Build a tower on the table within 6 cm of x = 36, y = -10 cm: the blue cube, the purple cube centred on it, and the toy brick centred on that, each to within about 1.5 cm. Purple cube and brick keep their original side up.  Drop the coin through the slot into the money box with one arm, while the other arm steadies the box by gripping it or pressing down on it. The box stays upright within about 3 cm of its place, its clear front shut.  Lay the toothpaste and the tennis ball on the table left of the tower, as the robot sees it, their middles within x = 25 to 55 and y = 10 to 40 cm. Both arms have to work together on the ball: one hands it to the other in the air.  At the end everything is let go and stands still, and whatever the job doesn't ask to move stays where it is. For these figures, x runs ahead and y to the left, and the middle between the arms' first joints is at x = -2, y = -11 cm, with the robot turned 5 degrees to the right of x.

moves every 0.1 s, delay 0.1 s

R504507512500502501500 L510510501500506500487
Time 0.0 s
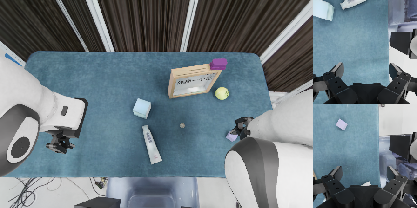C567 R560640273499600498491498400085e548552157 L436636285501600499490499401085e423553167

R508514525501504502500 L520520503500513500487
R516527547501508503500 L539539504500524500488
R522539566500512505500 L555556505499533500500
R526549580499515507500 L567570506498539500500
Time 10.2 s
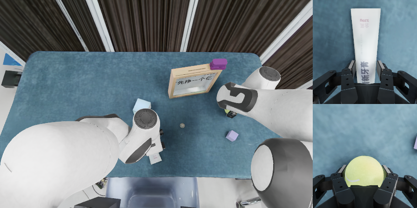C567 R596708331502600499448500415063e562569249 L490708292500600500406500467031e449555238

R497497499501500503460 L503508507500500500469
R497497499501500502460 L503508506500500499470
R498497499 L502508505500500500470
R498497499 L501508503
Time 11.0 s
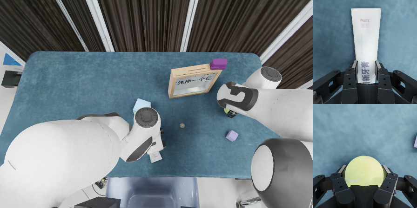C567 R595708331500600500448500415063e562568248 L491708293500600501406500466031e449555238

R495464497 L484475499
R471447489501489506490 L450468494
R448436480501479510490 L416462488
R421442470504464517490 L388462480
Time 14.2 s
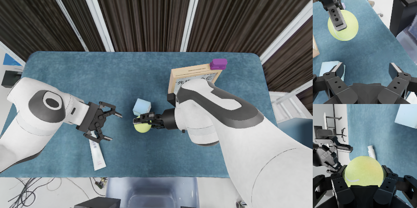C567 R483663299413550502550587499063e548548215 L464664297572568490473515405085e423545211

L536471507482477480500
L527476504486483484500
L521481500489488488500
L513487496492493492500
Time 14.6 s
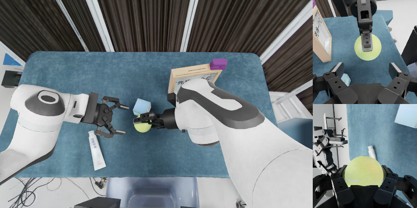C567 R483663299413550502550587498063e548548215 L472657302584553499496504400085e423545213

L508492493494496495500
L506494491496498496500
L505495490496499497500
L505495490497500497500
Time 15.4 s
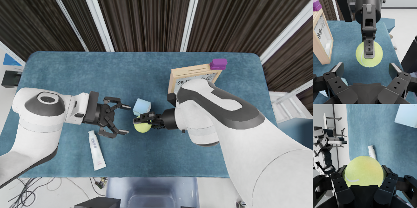C567 R483663299413550502550587498063e548548215 L474657300586550498498500400085e423545213

L501495498
L500495499
L500496499
hold
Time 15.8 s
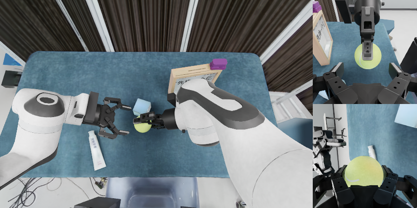C567 R483663299413550502550587498063e548548215 L474655300587550498498500400085e422545212

hold
hold
L499502501
L499502501
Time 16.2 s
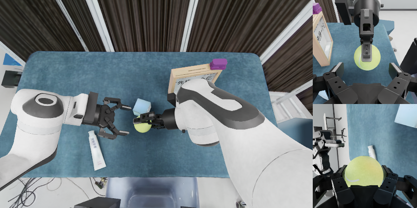C567 R483663299413550502550587498063e548548215 L474655299587549498498500400085e422545211

L499502501
L510508502
L520514502
L529520501
L533526499
L530527499500502502500
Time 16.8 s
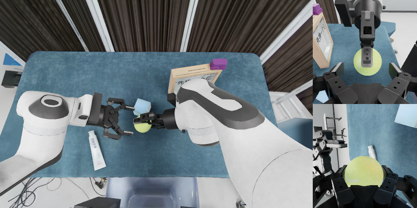C567 R483663299413550502550587498063e548548215 L481656299588548500500500400085e423545212

L525527500500502502500
L519523502501502502500
L516520503502501502500
L508514505502501502500
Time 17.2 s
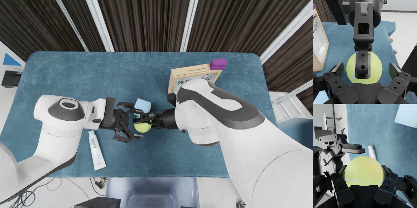C567 R483663299413550502550587498063e548548215 L487661297587549499499498400085e426545215

L502509505
L500507505502501501460
L499506506502501501460
L499506506502501501460
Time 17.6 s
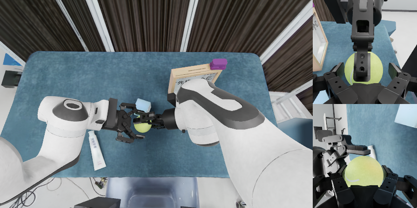C567 R483663299414550501550587498063e548548215 L488662298587549499500499400068e427545216

L501506503502502501460
R500499502 L502506502501502501460
R500499502 L502506502501502501460
R500499502 L502506502501502501460
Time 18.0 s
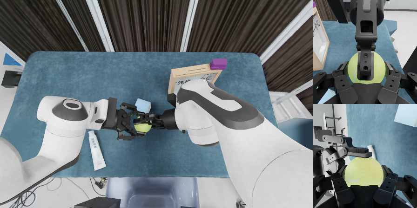C567 R483663299414550501550586498063e548548215 L488662298587550500500499400064e427545216

R500499502 L501506502
R500499502 L501506502
R499498502 L501506502
R498498501 L500505501
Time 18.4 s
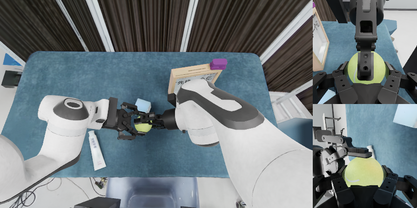C567 R483664299414551502551586498063e548548215 L488662298587550499499500400064e427545217

R498498500500500501522 L499505501
R497497500500500501522 L499505500
R497497500500500501522 L498505500
R498498500500500501515 L498504501
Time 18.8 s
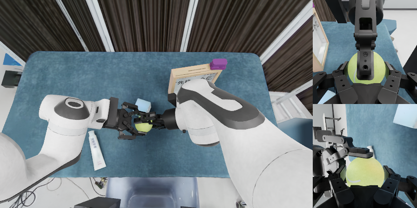C567 R483663299413550502550587499081e548548215 L489663298587550498498500400064e427545218

L497502502
L497500502
L497500502
L497500502
L497500502
L497500502
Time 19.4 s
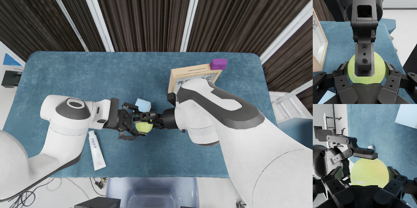C567 R482663299413550501550587499085e548548215 L488664298587550498498500400064e428545218

hold
hold
R513495503 L490494501
R525490506 L478489502
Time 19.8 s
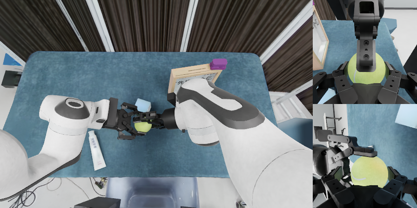C567 R483663299413550502550587499085e548548215 L487664299586550499499500400064e427545219

R526496518506490491500 L456495508500501507490
R522505528511480482500 L437500513500501513490
R509513534517470474500 L427510520500501523490
R496522539520464470500 L424520525501500532490
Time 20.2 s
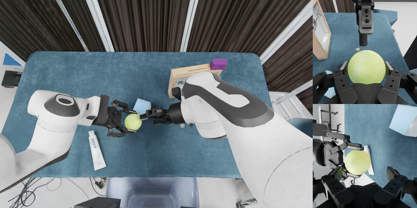C567 R490661304421561495559579514085e549548216 L471667303579561499498500400064e426545219

R487530540522460467500 L427527527501500538490
R481536540522459467500 L432532528501501540490
R480538541522459467500 L434536529500501540490
R482538541522459467500 L433539530500501540490
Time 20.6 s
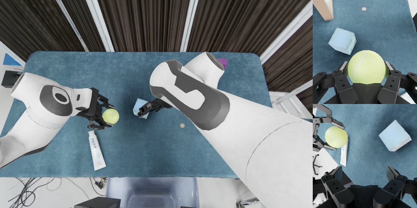C567 R488667313452587484568548556085e546551224 L447676311547588500498501400064e426546222

R485537540522460469500 L435541529499500539490
R487535540522460470500 L439542528500500537490
R489536538518467475500 L450542524500500527490
R489537537515473479500 L460541520500500519490
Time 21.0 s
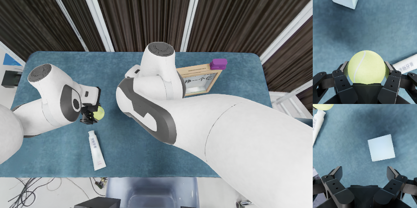C567 R484675321488599493548512587085e540557233 L429689319509600500498501400064e430550232

R491541533510482487500 L470537515500500511490
R492545530506490493500 L476533511500500507490
R496541524503495496500 L485523508500500504490
R499536519502497497500 L491515506
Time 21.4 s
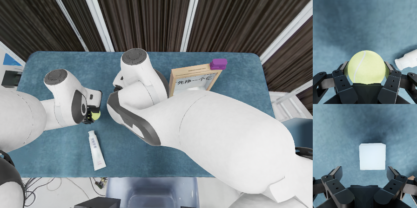C567 R482684327498600498537503593085e536562239 L421702322500600499498499400064e432555244

R499525515502497498500 L496508506
R498516512503497498500 L499503505
R497509510503497498500 L500499505502501499522
R497507509503497498500 L500496504502500499522
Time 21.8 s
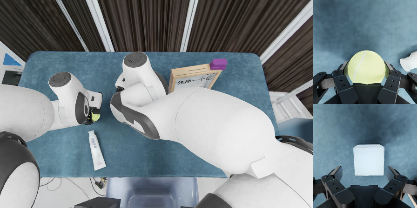C567 R482689329498600498537503593085e535565243 L420706322499600499498499400067e433557248

R498507508503497498500 L500495504502500499522
R498508507503497498500 L500494504502500499515
R498508506502498499500 L501494504
R498507505 L501494503
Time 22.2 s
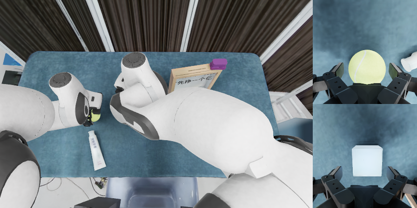C567 R482689330500600500535500594085e535565243 L420706323499600499498499400085e433557248

R499505504 L501495502
R500502503 L501496501
L501496500
L501496499
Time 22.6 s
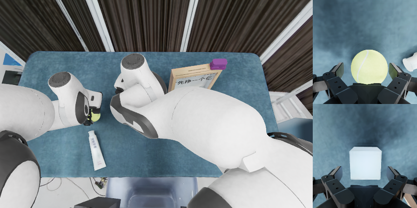C567 R481691331500600500535500594085e534567245 L420705324499600500498500400085e433557248

R500498499 L501496499
R501498498 L501497498
R501499498 L500484498
R501499498 L500472497
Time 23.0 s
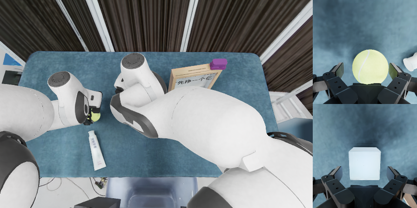C567 R481691331500600500535500594085e534567245 L420703324500600501498501400085e432556245

R501499498 L500451496
R501499498 L499434494
R501499498 L499428493
R501499498 L500429492
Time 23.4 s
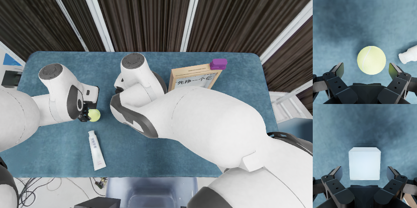C567 R481691331500600500535500594085e534567245 L420689325501600501497501400085e430552237

R501499498 L500441492
R501499498 L499453492498499502500
R501499498 L498469493498499503500
R501499498 L497480495497499504500
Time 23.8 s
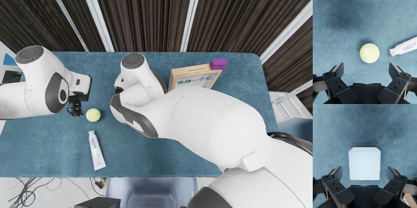C567 R481691331500600500535500594085e534567245 L421671324504600502497503400085e426547224

R501499498 L496491497497499505500
R501499498 L495498498497499505500
R501499498 L495501498498499505500
R501499498 L495502498498499505500
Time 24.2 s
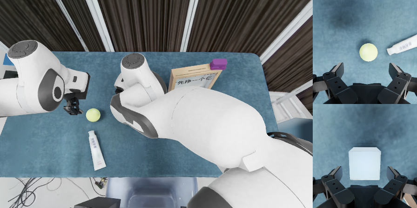C567 R481691331500600500535500594085e534567245 L421669324504600502497502400085e425546221

R501498498 L496502498498499505500
R500498499 L496502498498499505500
R500498499 L497502499498499504500
L497502500
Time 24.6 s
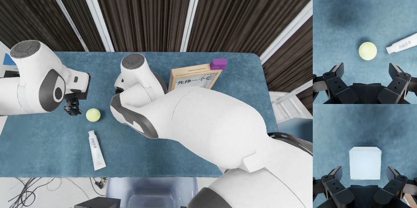C567 R481691331500600500535500594085e534566244 L421669323501600501497501400085e425546221

L498501501
L498501501
L498501502
L499501502
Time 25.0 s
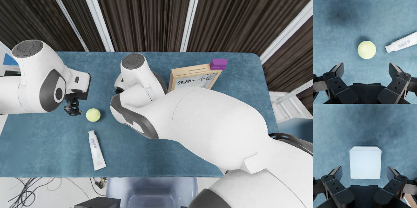C567 R481691331500600500535500594085e534566244 L420669323500600500498500400085e425546221

L500502501
L500502501
L500502501
hold
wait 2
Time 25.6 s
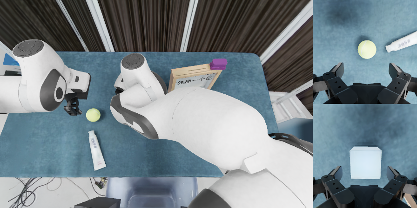C567 R481691331500600500535500594085e534566244 L420669323499600500498500400085e425546222

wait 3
R499511504
R497522507
R497532507
R497540508
